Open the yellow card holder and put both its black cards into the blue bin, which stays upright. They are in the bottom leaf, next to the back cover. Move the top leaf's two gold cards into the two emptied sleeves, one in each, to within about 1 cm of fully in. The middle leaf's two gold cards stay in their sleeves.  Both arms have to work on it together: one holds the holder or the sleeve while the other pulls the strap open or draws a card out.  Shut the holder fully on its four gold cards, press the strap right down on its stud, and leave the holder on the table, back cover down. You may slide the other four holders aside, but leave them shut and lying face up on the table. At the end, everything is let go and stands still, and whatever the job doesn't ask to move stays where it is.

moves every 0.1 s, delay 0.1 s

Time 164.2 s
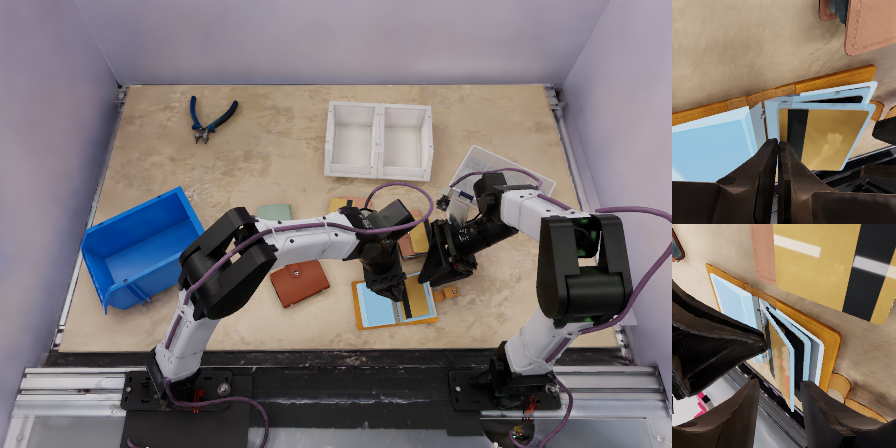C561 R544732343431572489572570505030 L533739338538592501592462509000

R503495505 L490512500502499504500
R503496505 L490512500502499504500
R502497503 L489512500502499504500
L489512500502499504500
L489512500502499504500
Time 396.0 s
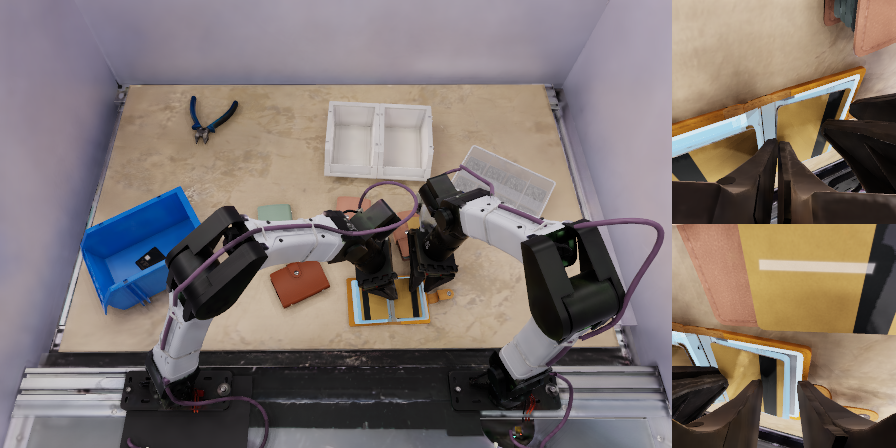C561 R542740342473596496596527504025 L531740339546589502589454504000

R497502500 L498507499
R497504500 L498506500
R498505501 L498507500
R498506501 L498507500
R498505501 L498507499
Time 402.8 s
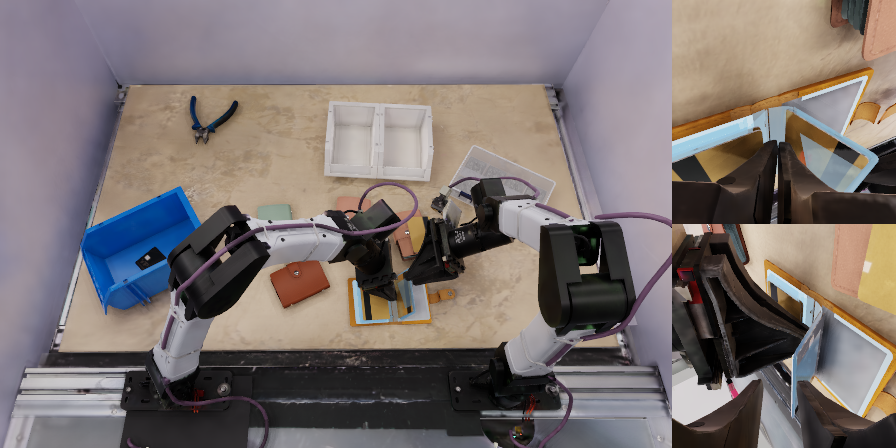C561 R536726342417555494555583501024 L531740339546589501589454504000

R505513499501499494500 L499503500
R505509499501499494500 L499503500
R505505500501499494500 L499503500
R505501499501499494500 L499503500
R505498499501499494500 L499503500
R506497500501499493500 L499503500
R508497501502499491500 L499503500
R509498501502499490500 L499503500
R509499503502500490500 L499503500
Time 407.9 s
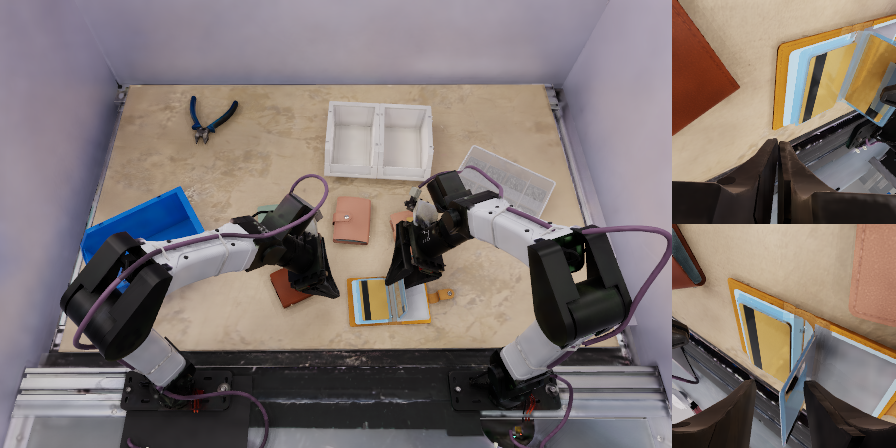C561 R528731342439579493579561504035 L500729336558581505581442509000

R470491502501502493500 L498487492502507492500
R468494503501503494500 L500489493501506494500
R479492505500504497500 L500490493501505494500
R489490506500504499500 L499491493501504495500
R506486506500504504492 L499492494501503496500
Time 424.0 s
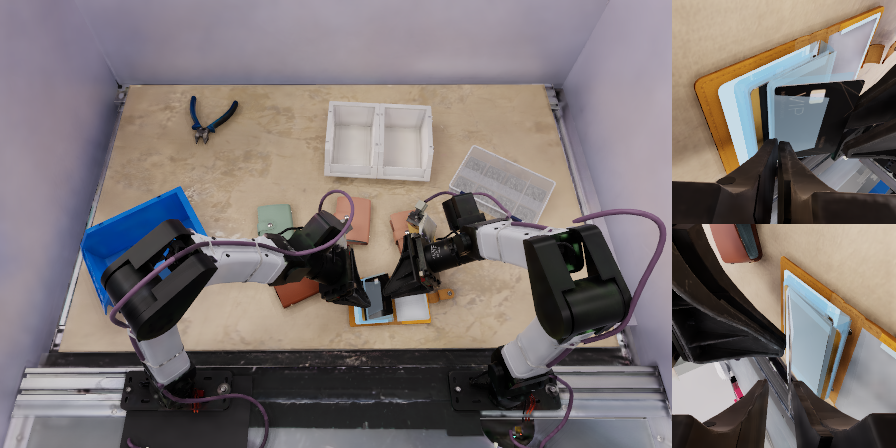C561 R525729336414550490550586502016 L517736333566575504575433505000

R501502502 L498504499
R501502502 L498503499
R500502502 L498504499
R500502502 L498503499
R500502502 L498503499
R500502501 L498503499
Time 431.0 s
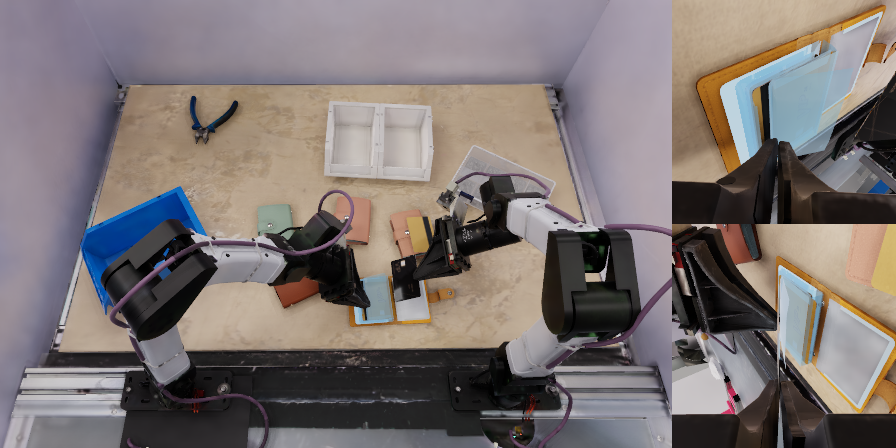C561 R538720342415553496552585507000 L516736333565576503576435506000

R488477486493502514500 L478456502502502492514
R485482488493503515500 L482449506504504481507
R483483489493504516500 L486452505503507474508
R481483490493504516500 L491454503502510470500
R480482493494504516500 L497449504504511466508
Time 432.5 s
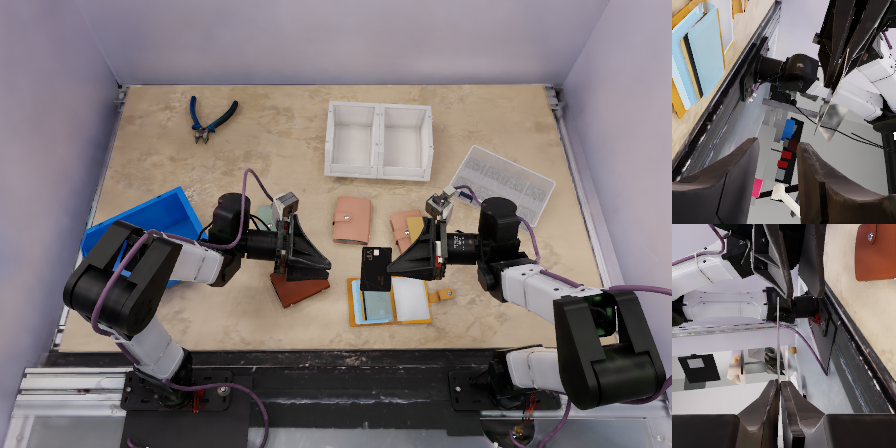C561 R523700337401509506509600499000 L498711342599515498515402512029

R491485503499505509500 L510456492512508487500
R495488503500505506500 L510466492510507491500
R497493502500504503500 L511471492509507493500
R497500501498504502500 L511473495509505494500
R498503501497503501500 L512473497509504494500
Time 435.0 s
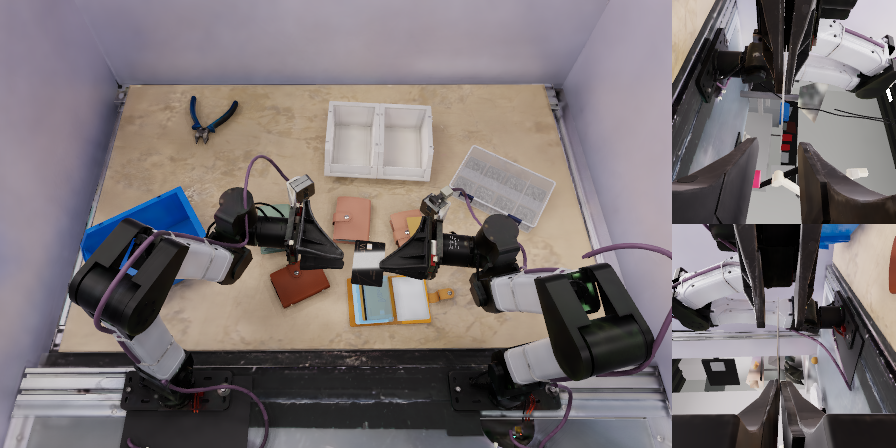C561 R520696338401499510499600498000 L504697340600502491502400501029

hold
L505499500
L509499499
L512499499
L510500501
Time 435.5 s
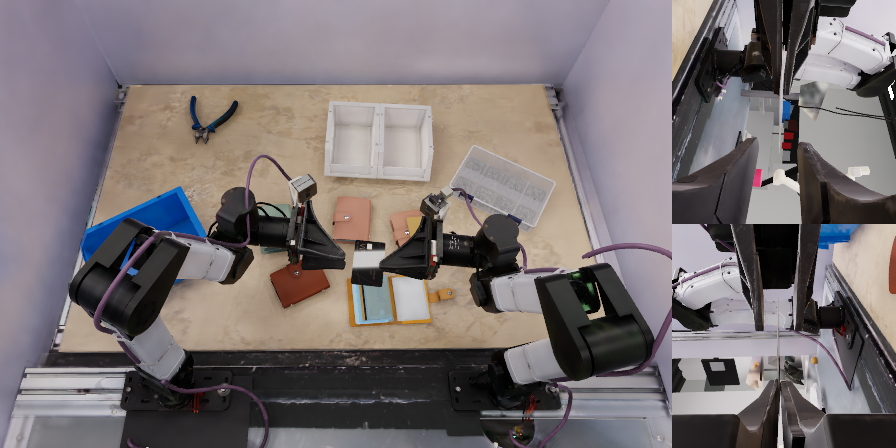C561 R520696338401499510499600498000 L505697339599501490501400500029

L509502503499498500492
L509503504498497501492
L510504504498497501494
L512504504498497501500
L510505505498497501500
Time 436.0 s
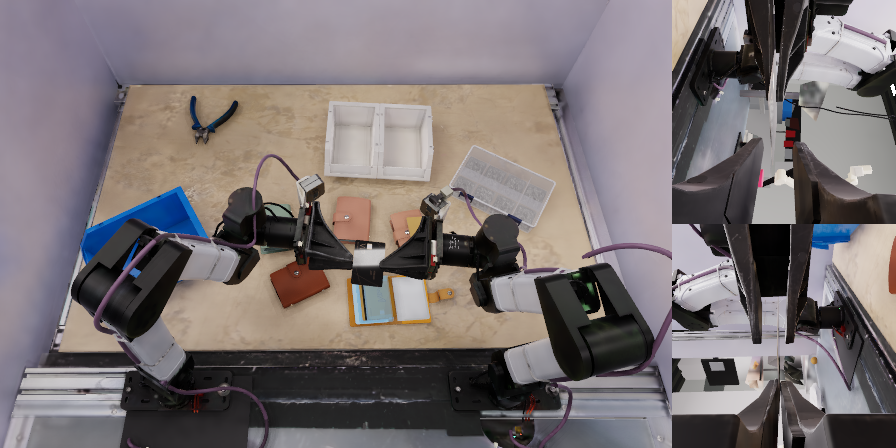C561 R520696338401499510499600498000 L508695338599501489501400499022

L507506505497497501478
L504507506497497501478
L503507505497497501486
L502502504
L502502504
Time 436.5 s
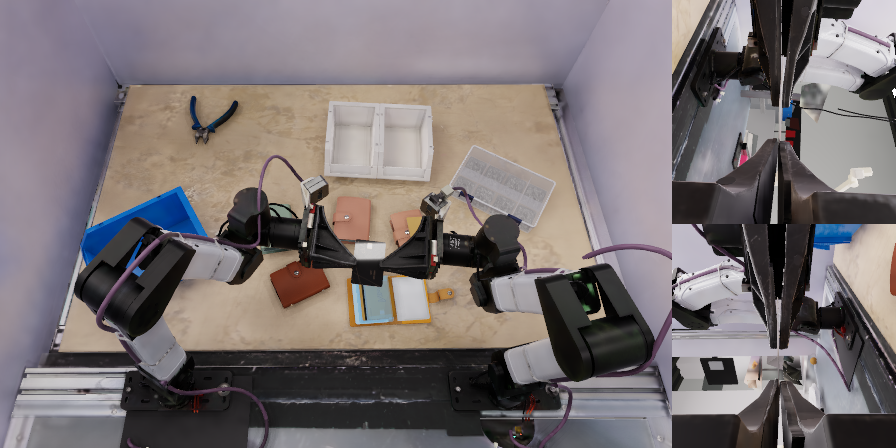C561 R520696338401499510498600500000 L510696338599502489502400499000

L502502504
L502501504
L502501504
L502501504
L502501503
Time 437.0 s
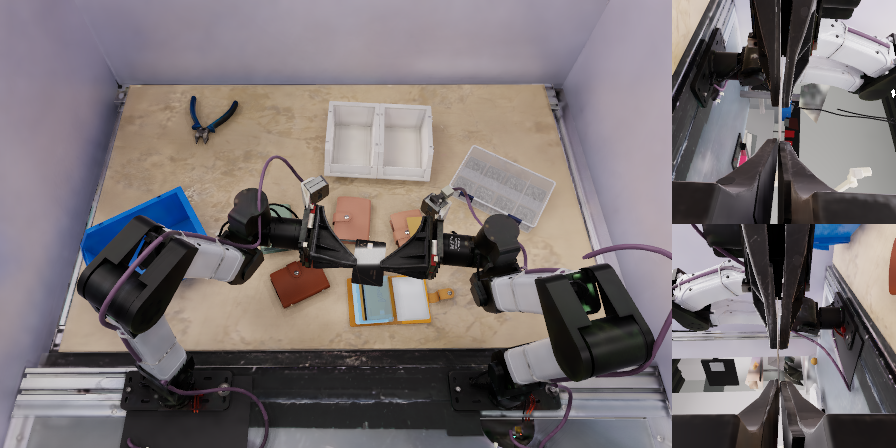C561 R520696338401499511499600498000 L510697338599501489501400500000

L501500503
L501500503
L501500503
L501500503
L501500503
L501500502
L501500502
L501500502
R499500500500499500522 L501500502
R499500499500499500522 L501500502
R499500499500499500519
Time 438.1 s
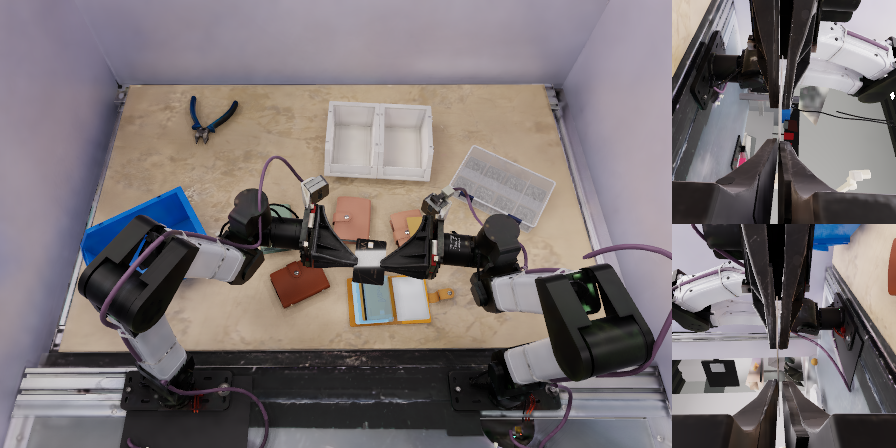C561 R520696338401499511499600498011 L511696340600501492501400500000

R499498500 L497502496499503501500
R500497500 L496502493499505501500
R500497500 L496502493499505501500
R500497501 L496502493499505501500
R500497501 L497502495499504501500
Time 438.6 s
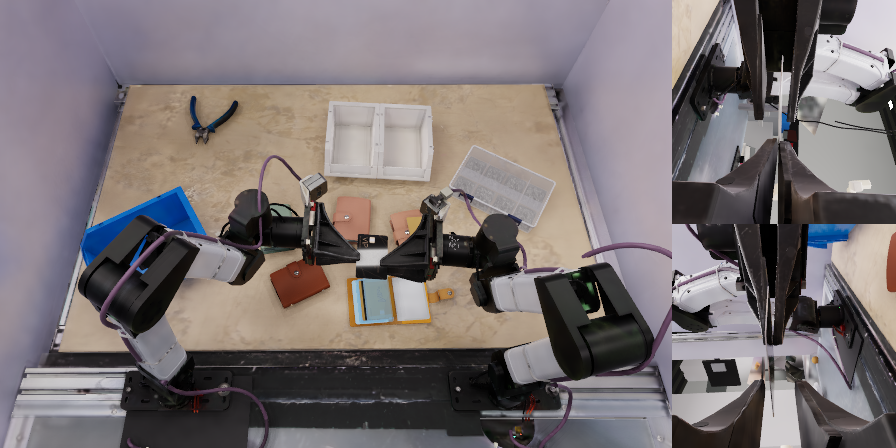C561 R520697338401500510499600497022 L511696341600501494501400500000

R500497501 L498502496
R500497501 L499502498
R500497501
R507498501501501499500
R514500501
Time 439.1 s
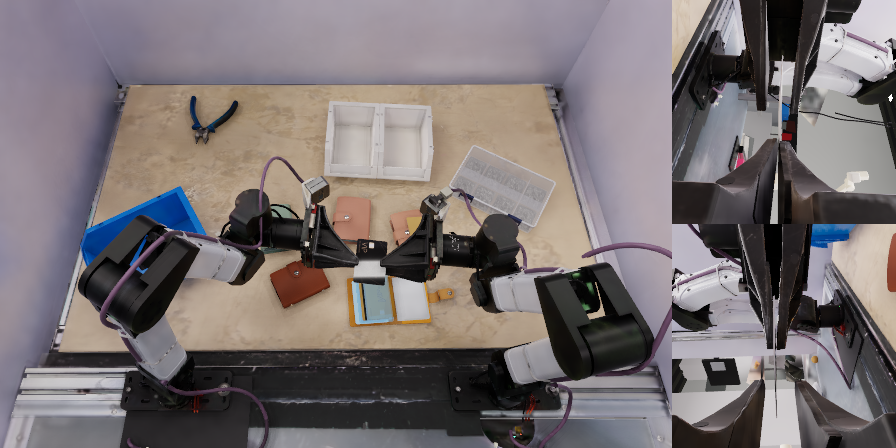C561 R520697338400500510499600497022 L511697339600501490502400502000

R514501502500502495500 L486497503500498502500
R511503503499503493500 L471493505499497505500
R506504501498503492500 L465491506499496505500
R504507503496504491500 L458494504498494510500
R505513505493505489500 L457505500493494515500
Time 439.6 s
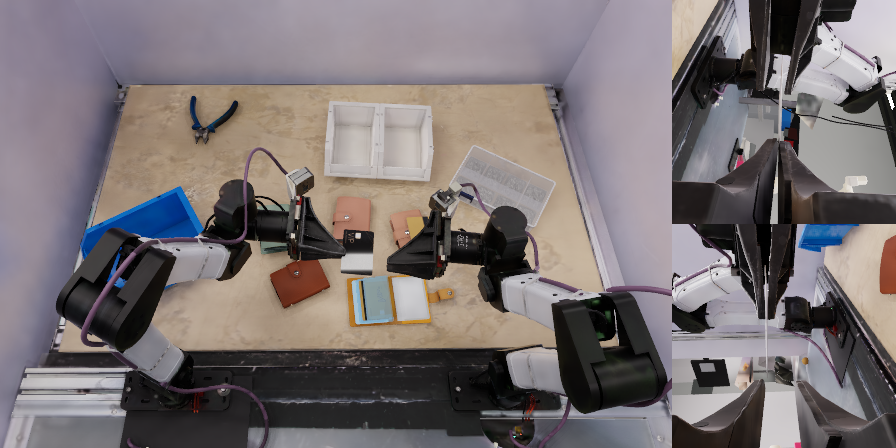C561 R523695338401503511504600502022 L503692342600504495504400500000

R504513506493505490500 L464513498491495516500
R505513506494506490500 L463513500490494518500
R505514505494507489500 L462511501489495519500
R505512505494507491500 L465509501491495516500
R506509506495507490500 L461507498491494517500
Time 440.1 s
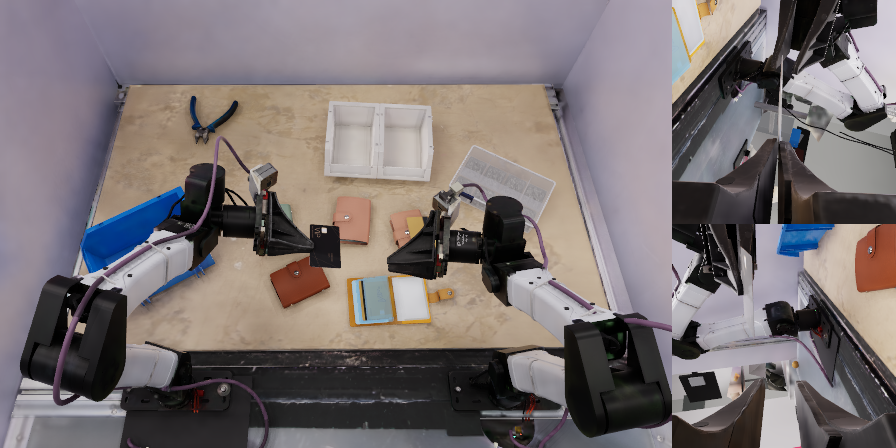C561 R523698339402514515514599497022 L489692345598521505521403508000

R506509506496507489500 L459509495490494519500
R506508506496506490500 L464506496491495517500
R506508505497506490500 L461505497492494518500
R507510505496506489500 L459508495490494519500
R507508504497506490500 L464509496490495517500
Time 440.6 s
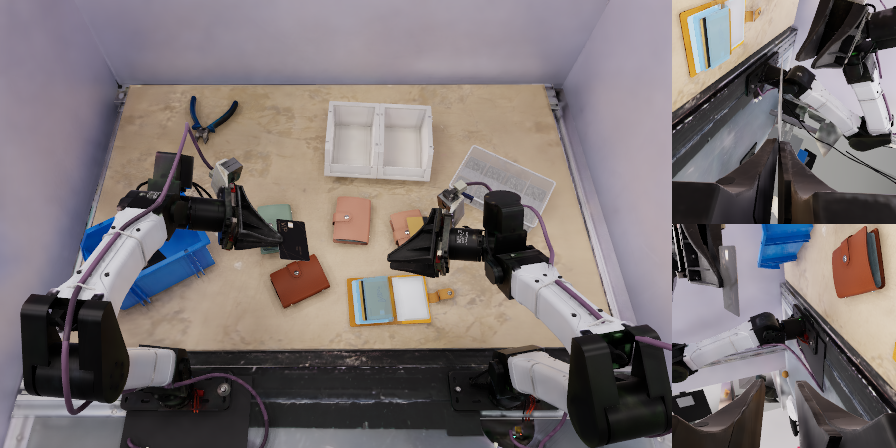C561 R524700341405524519524597493022 L475692347591539512537409517000

R508507505497506490500 L461507498490494518500
R508507505497506489500 L459507496490494518500
R508507505497505491500 L464505497491495516500
R517510513498500490500 L463504498491494516500
R527515519498496490500 L463505497490495517500
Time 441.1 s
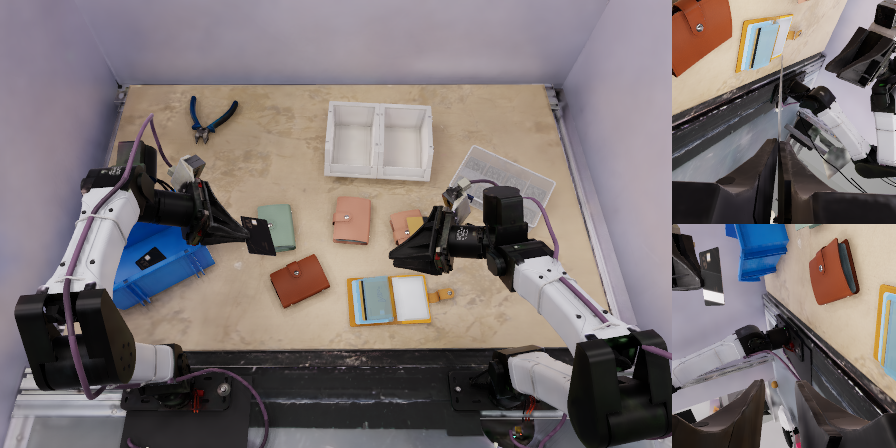C561 R526702343409534523533594490022 L461692349580557518552419528000

R530517521497493490500 L463504498491494516500
R531518515497489491500 L460503499491494517500
R530516507497485492500 L460504498490494517500
R529511505498486494500 L462503498490494516500
R531511506497486494500 L460503499490493516500
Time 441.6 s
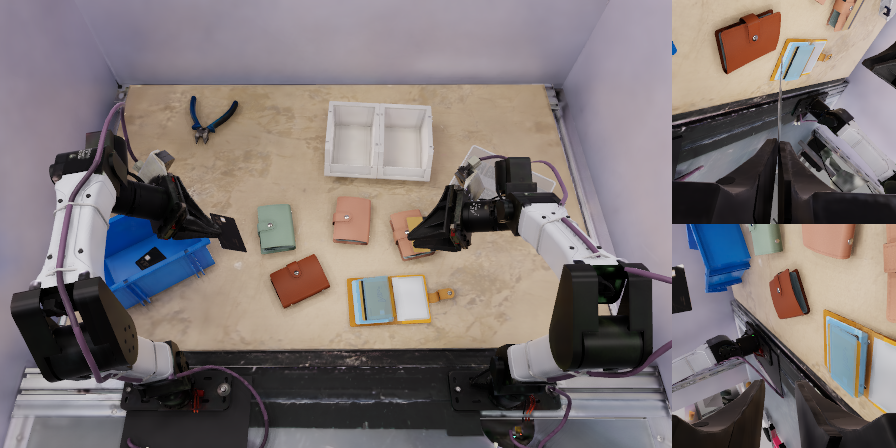C561 R537708357414547518547588492022 L447692351566572521563432538000

R531511504496485494500 L459503498489493517500
R529510504496486494500 L461502499490493516500
R532512506495487493500 L460503499490493517500
R533512504494487492500 L459503498489492517500
R531510503494488492500 L460502498490492516500
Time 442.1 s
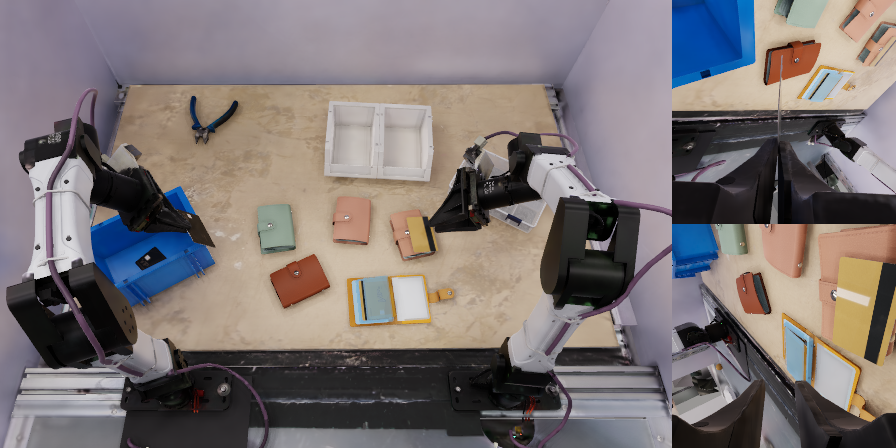C561 R549713366416554507554584501022 L433692353549585521570448549000

R530513503493487491500 L456502499489491517500
R527515501492487491500 L453502499488490519500
R522512498492489493500 L460502499489491516500
R512517492492493496500 L459505499489490518500
R504520486492496498500 L458509497488488519500
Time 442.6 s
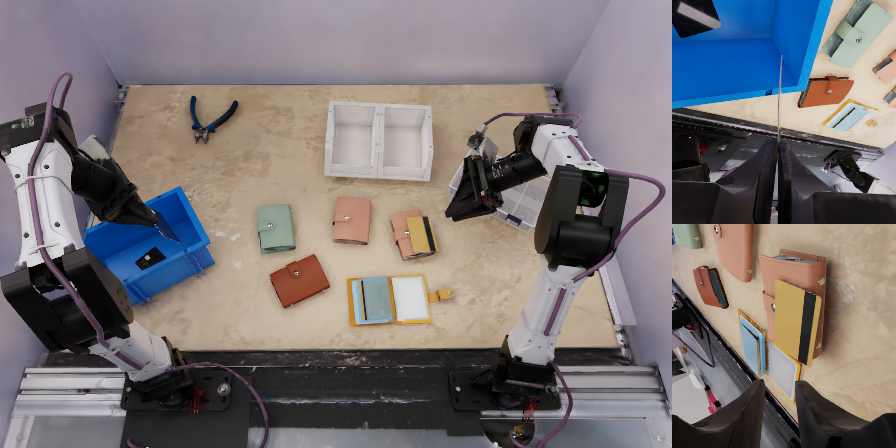C561 R558720375423563496563577510022 L418692356529594519574466558000

R495525485492498499500 L462518498489489516500
R488533485493499500500 L466527498491491512500
R490527486493500500500 L477538498494493507500
R492516489493500500500 L485549498495495504500
R497505493494501500500 L491541498496496502500
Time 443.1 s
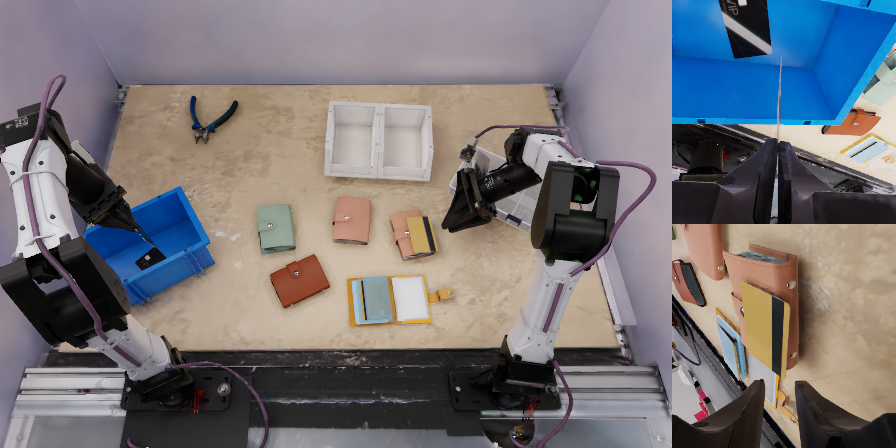C561 R557729373424564493564577510022 L408699355515598512572481566000

R499501492494502501500 L492537501498497503500
R499500490493502501500 L492534503500497503500
R499500489492501501500 L493536500499497503500
R499500489492501501500 L495527499498497502500
R499500489493501501500 L494522501499497502500
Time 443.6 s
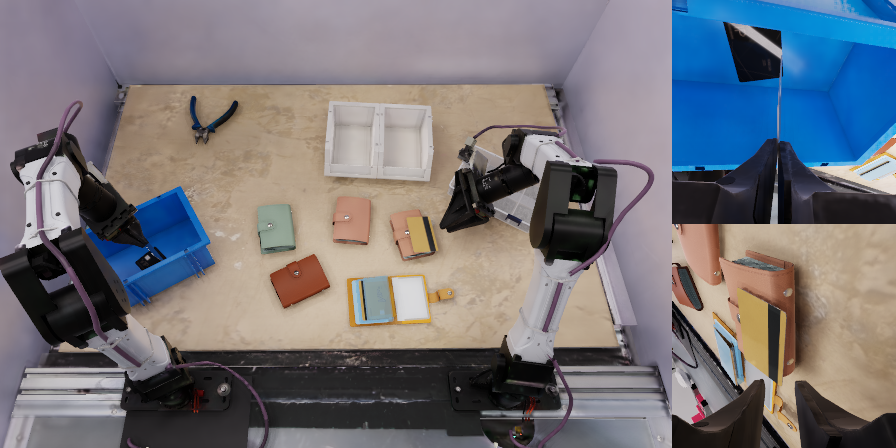C561 R557730373424564493564576510022 L408712355514598511572482567000

R499499491495501501500 L494520500499497502500
R499499494497500500500 L496523497498497501500
R499498498 L497522496497497501500
R500498501 L496519496497497501500
R501498502 L496518497497497501500
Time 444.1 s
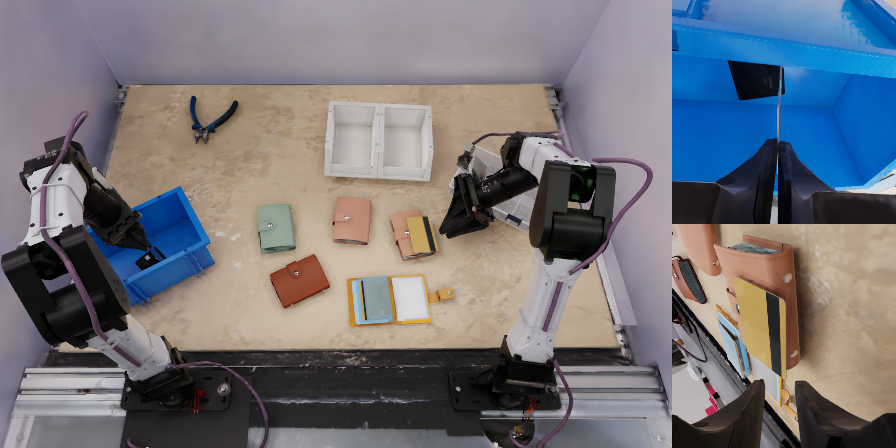C561 R557731370423563490563577505022 L407718356513598513573482566000

R501498502 L497518496496497501500
R500499503 L497519495496497500500
R500499503 L497517494495497500500
R500499503 L498514494496497500500
R501499503 L498511494496497500500
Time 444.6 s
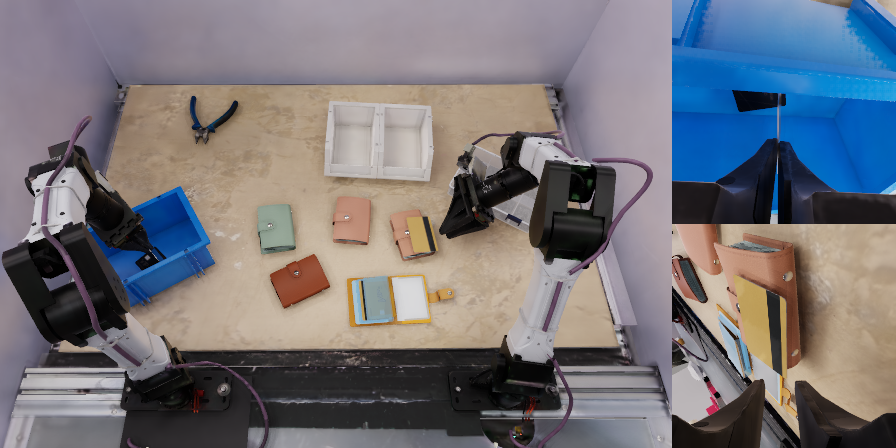C561 R556731370423563489563577505022 L407721357513598514573481566000

R501499503 L498509493496497500500
R501499503 L498508493495497500500
R501499502 L498508493495497500500
L498508493496497500500
L499506494496498500500
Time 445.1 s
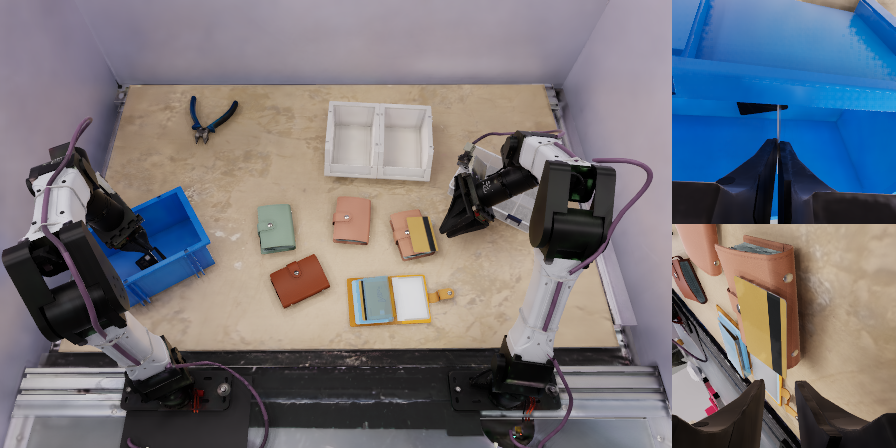C561 R557730370423564490563577505022 L406722356512598512572482567000

L500503497
hold
hold
L501498501
L501498501
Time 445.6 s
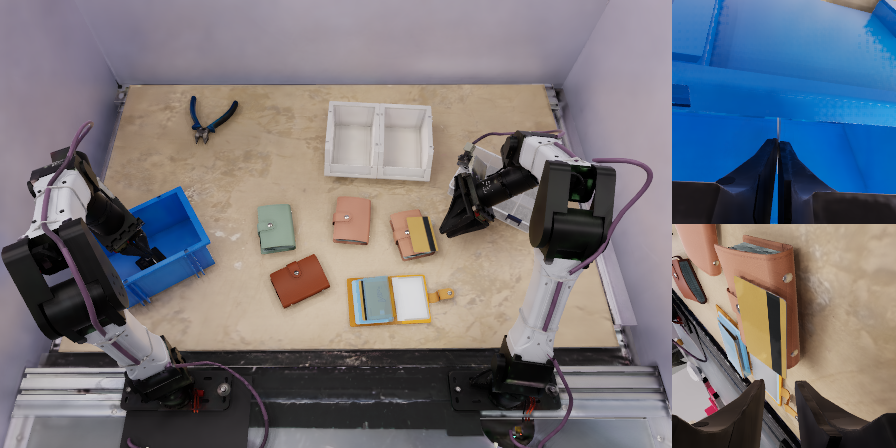C561 R557730370424564490563577505022 L406724355512599510571485569000

L501498501
L501498501
L500498502
L500498502
L499498502
L499498502
L499498502
L499498502
L499498502
L499498502
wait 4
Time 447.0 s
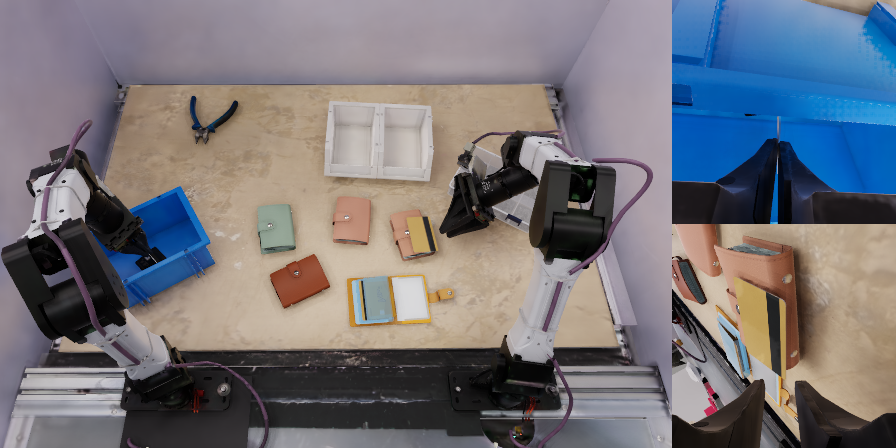C561 R557730371424564490564577505022 L406724355511599511571484569000

L501500499500500500520
L501500499500500500520
L501500499500500500517
hold
hold
hold
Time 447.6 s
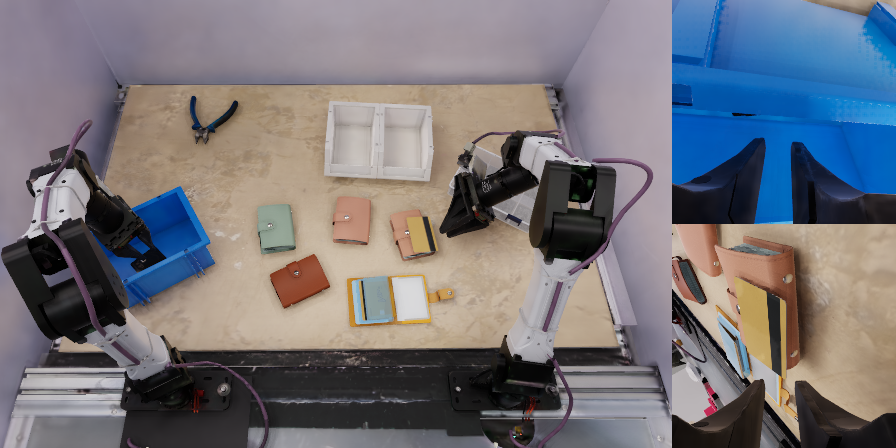C561 R557730371424564490564577506022 L406724355511599511571484569019

hold
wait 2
L500486499
L500471499
L500456500
L500462501
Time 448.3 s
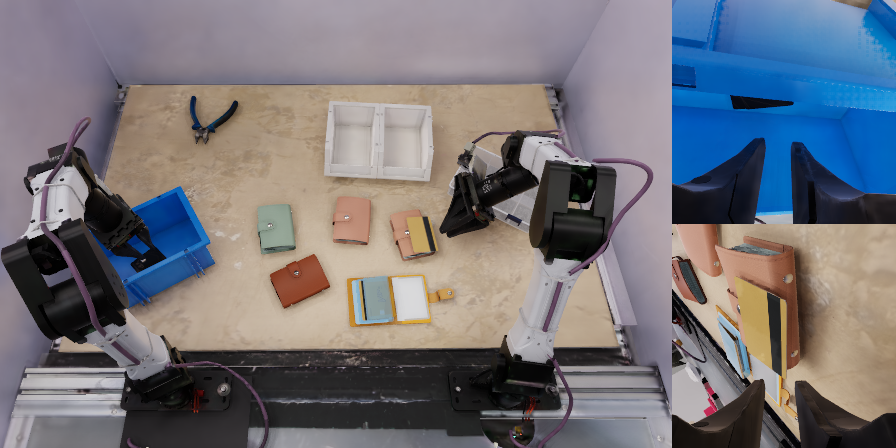C561 R557730371424564490564577506022 L406720355512599510571485569019

L502461497
L505460493
L504454495
L512453494500501498500
L522456490499503496500
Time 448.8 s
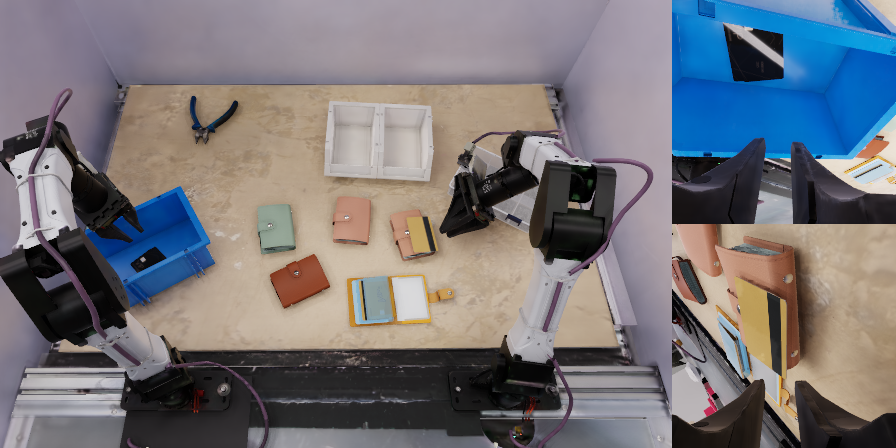C561 R557730371424564490564577506022 L405704357510599513571484569019

L524471488498503496500
L534480488500505494500
L541488488502506492500
L545492489503507491500
L550497488502508490495
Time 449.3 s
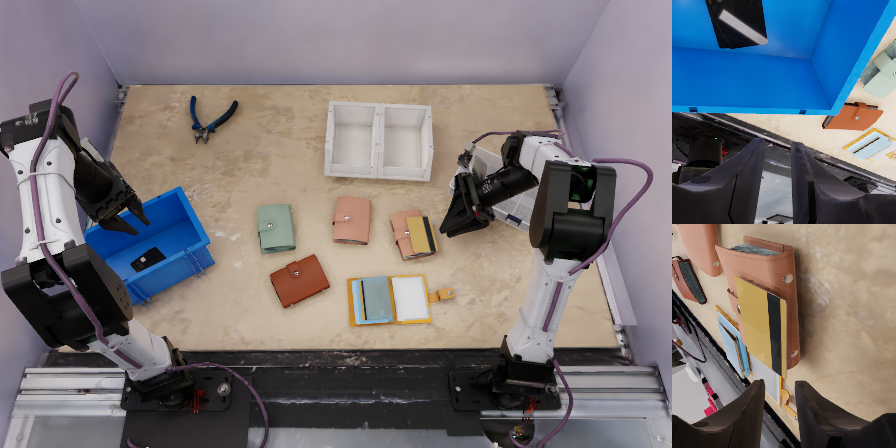C561 R557730371424564490564577506022 L414695354514598513575481563019

L550501488501508490495
L552504489501508489500
L538504492501504491500
L537503494502504491500
L539503496504504492500
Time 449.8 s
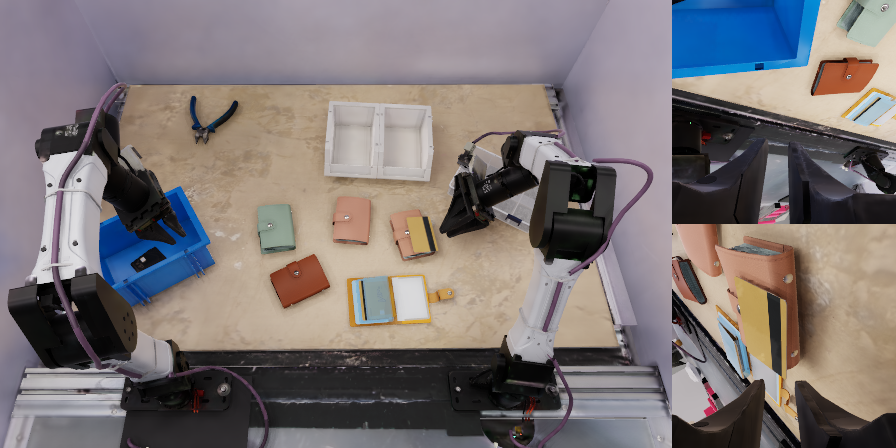C561 R557730371424564490564577506022 L431694349525596511581473553015

L547504494504506491500
L538503496503505492500
L537503498504504491495
L538505498503504491495
L546507495503506490500
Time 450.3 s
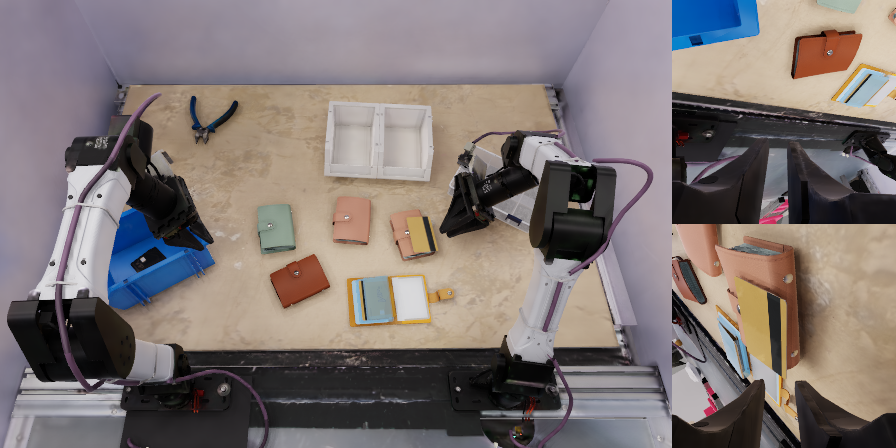C561 R557730371424564490564577506022 L444695346532594512583466544012

L552508494504507490500
L551510496504506490500
L549512497504505490500
L548515499504504490500
L548517500504504490500
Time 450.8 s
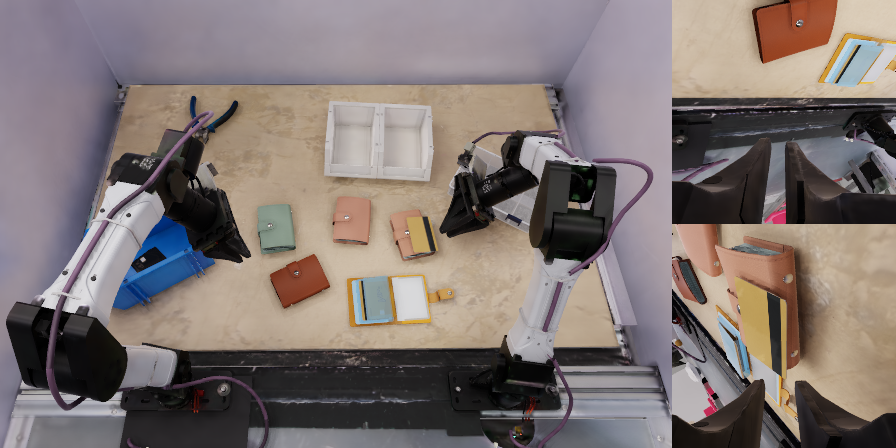C561 R557730371424564490564577506022 L461699342541591509585459533010

L548519500504504490500
L549519500505504490500
L548520501505503489500
L549521501505503489500
L536514504504501491500
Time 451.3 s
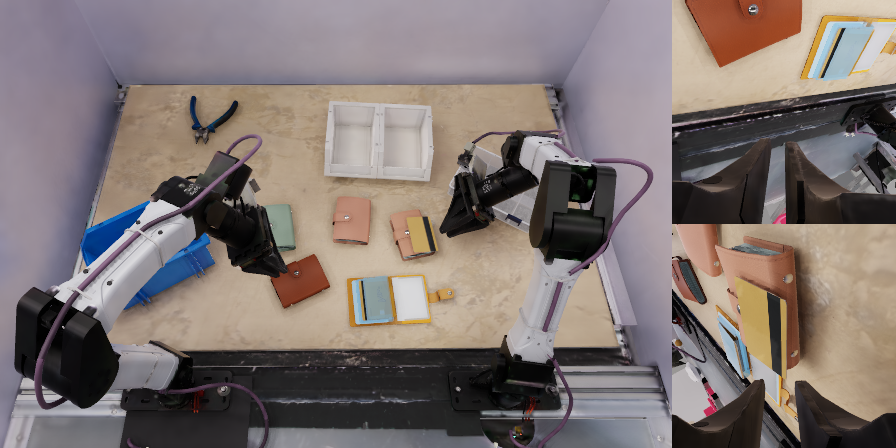C561 R557730371424564490564577506022 L477707338548588508584452524010

R498502502 L537515504503502491500
R497504503 L539518504503503492500
R496506505 L545524499502505491500
R496505504 L536519498502504493500
R495507505 L536518501503503492495
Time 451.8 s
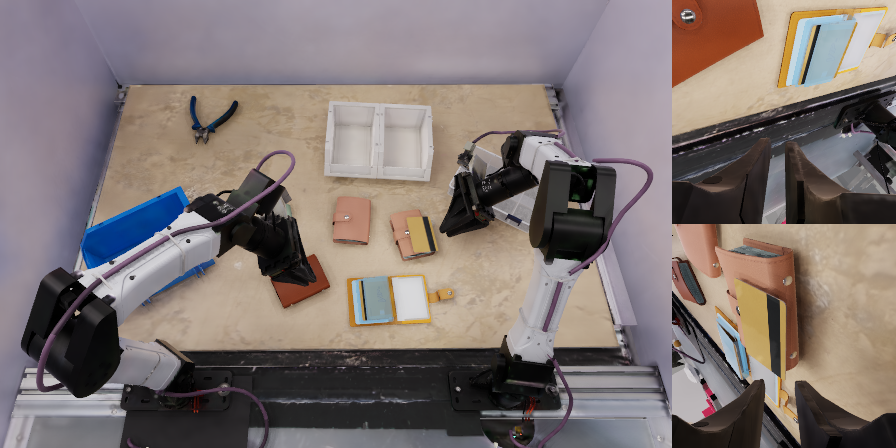C561 R557731371424564490564577507022 L490714336554584507583446517010

R495508506 L538517501504503491495
R494510507498501499500 L545522498503505491500
R495509506 L535519498502504493500
R495510506 L534517501503503493496
R495511505497501499500 L531515502504502492500
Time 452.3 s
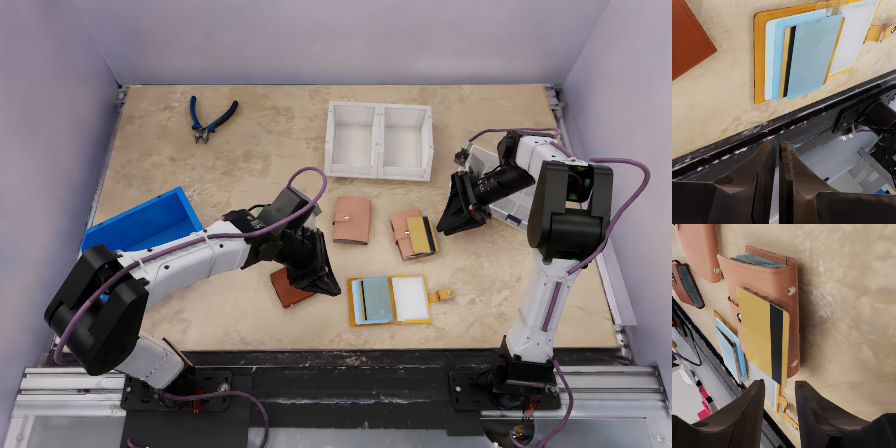C561 R555731372424564491564576509022 L502721334559581504580441510001

R495511505497501499500 L532517500503503493500
R495511504497501499500 L529518498502503494500
R496512504497501499500 L523514500502502495500
R497512503497501500500 L519511502502501495500
R497512502496501500500 L515510503502500496500
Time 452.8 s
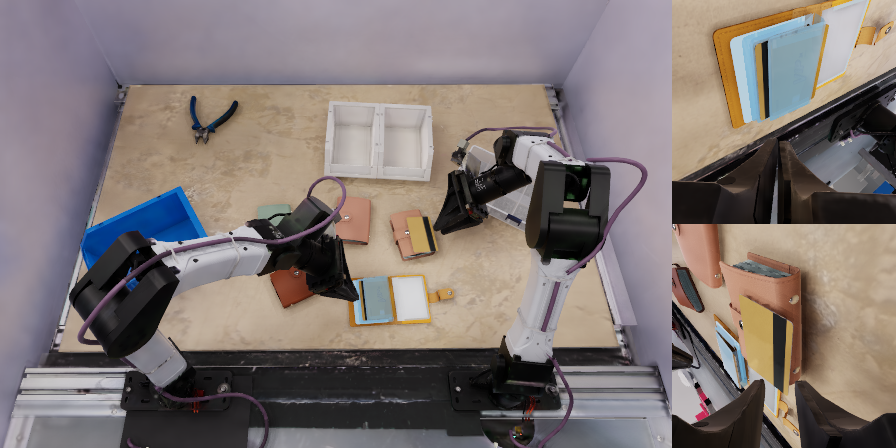C561 R554731373424565492564576509022 L511726333562578503578438506000

R496512501496501500500 L512512502502499497500
R496512501495501500500 L510512501501499497500
R495512500495501500500 L509512501
R495513500495501500500 L508514501
R496512500496502500500 L508514501
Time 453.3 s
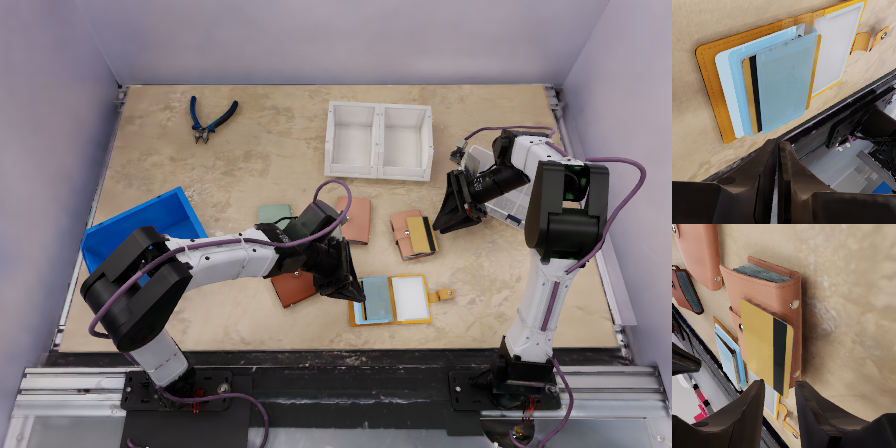C561 R553732373425565492564576510022 L514729334564577504577436505000

R496512500495502500500 L506511500
R497512499495502500500 L505508500
R497511499495501500500 L503506501
R497511499495501500500 L502506500
R498510498496501500500 L502506500
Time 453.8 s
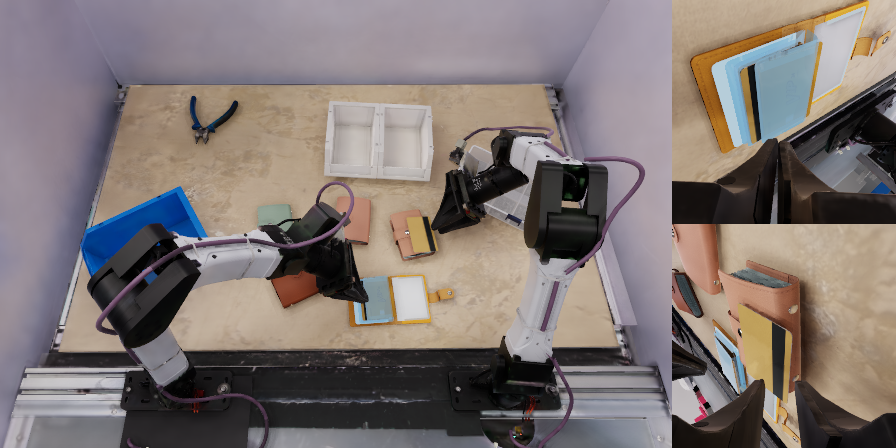C561 R553733374425565492565576509022 L515730334564576504576435505000

R499507499497501500500 L502506500
R500502500 L502506500
L502504500
hold
hold
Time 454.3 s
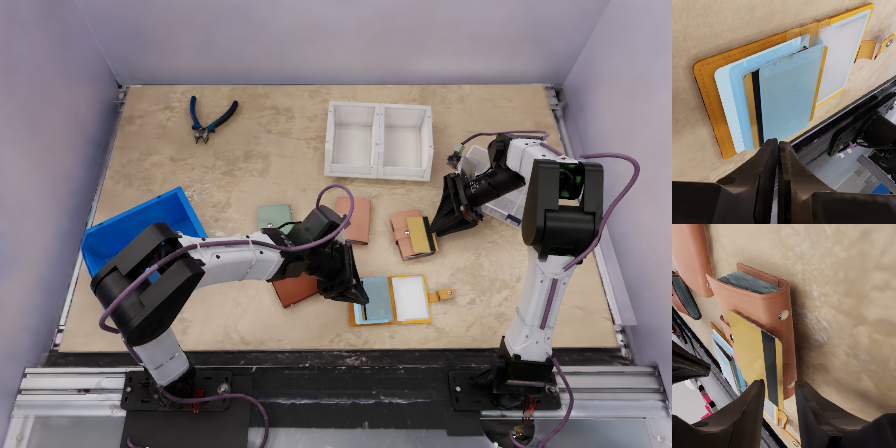C561 R552735373425565490565576506022 L516732334565576504576435505000

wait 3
R498500499500499500500
R496500498500498500500
R493500498
R491500497500497500500
R491500497500496500500
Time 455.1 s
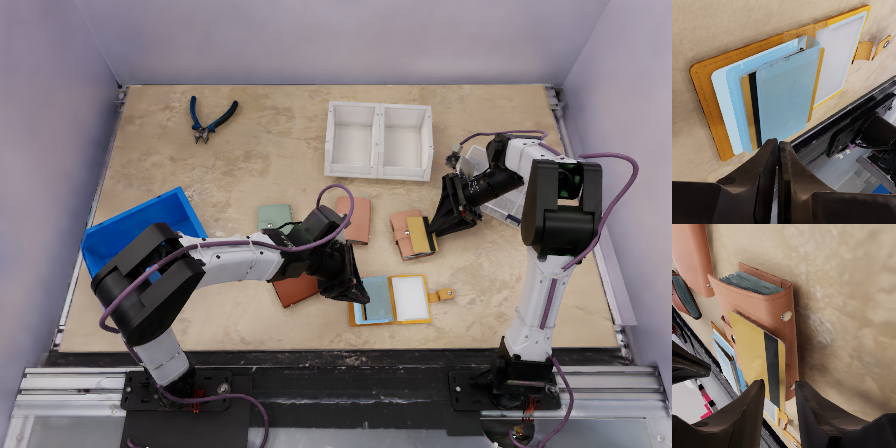C561 R551735373425565490565576507022 L516732334565576505575435505000

R492500497500497500500
R495500498
R497499499
hold
hold
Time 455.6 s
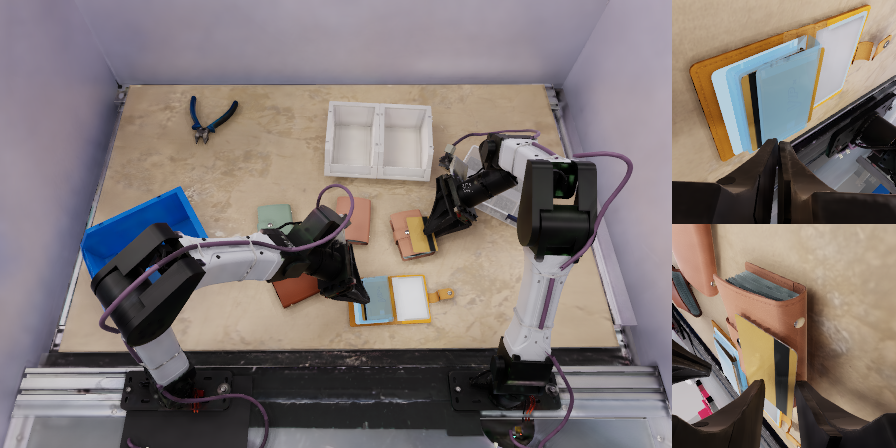C561 R549735372425565487564576508022 L516732334565576505576435505000

hold
R498497500500499502500
R498494500500499504500
R497490500499500507493
R496486500499500510493
R495482501499500512492
R494479502500500514500
R495477503500500515495
R497476503500501515500
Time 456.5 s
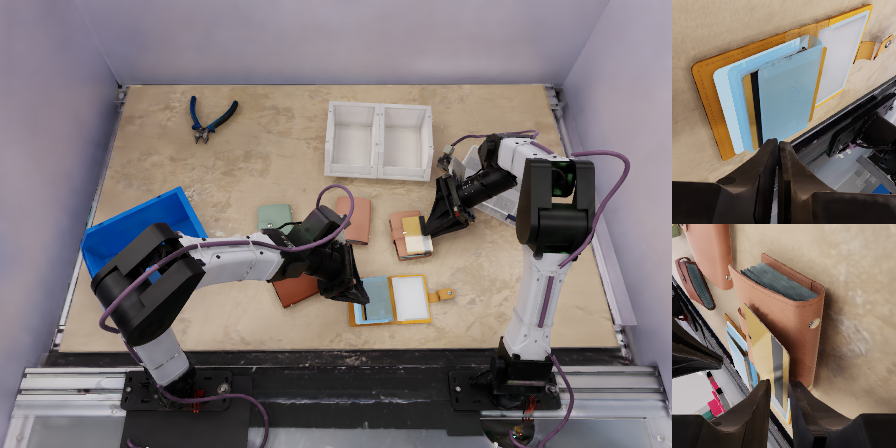C561 R547733371421559485559581507012 L516732334565576505576435506000

R498480503500501512500
R499484502500501509500
R499488502501501506500
R499490503501501505500
R500492504501501504500
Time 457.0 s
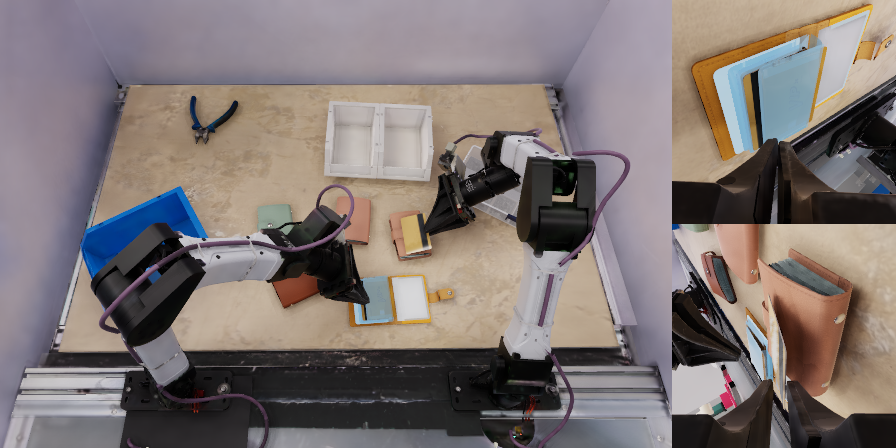C561 R547729371416552484552585506010 L516732334565576505576435506000

R500492504501501504500
R500493504501501504500
R500495502
R500498501
hold
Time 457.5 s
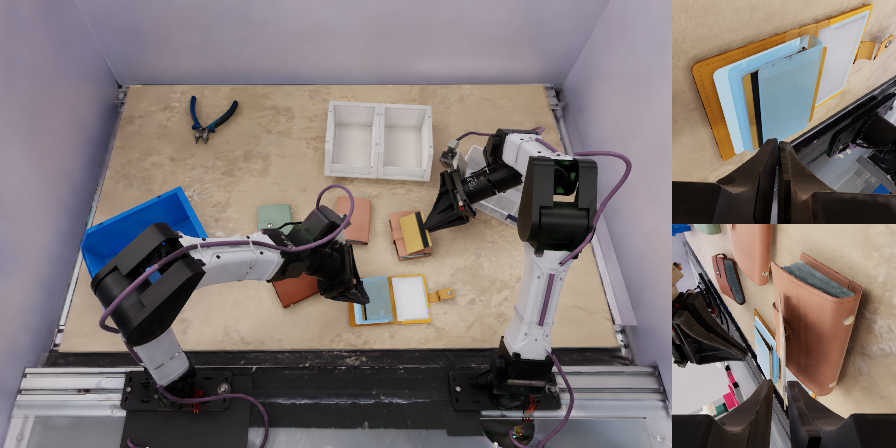C561 R547727372414549485549587506010 L516732334565576505576435506000

hold
hold
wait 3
R500502500
R500502500500500499490
R500503500500500499490
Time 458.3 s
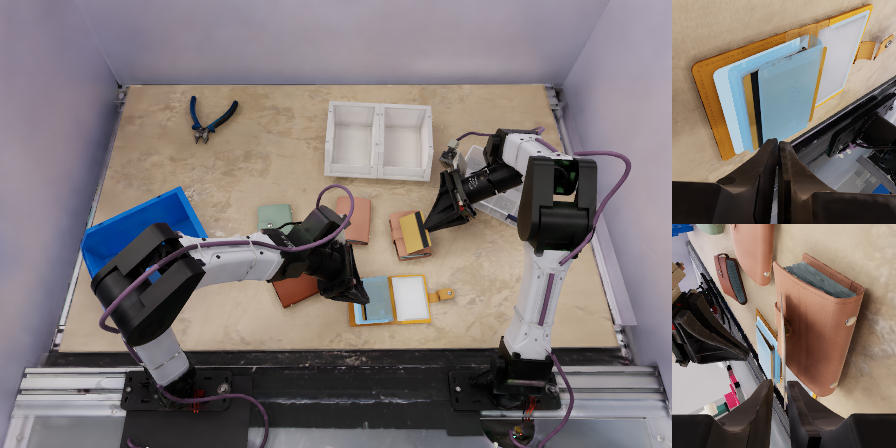C561 R547727372414548485548587506007 L516732334565576505576435506000

R500503500
R500503500
R500503500
R500503500
R500503500
R500503500
R500503500
R500503500
R500503499
